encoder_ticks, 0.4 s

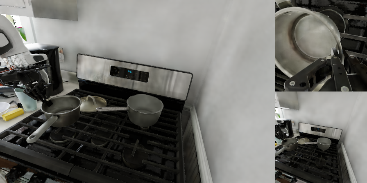R joints -22 -16 20 -157 -26 151 1, 428 -62 142, 17 -29 -94, -28 90 -33, 9. Camera 123 -601 486, 83 34 -43, 42 -90 11
1794,1867,2270,262,1755,3766,2064,9

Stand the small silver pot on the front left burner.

1775,1943,2309,287,1666,3776,2177,0
